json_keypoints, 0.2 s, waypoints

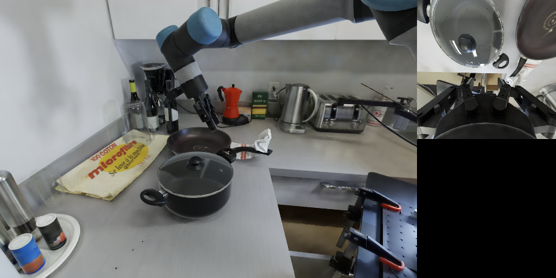R 635 41 675, -45 -19 -88, 49 -87 -6, 61. Camera 276 529 921, 55 -70 -45, -79 -62 0
{"arm": {"points": [688.8, 63.9, 779.7, 615.6, 76.7, 677.2, 655.0, 6.2, 672.1]}}

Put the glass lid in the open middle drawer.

{"arm": {"points": [721.6, 150.5, 754.9, 642.3, 153.2, 656.1, 683.5, 83.4, 654.5]}}
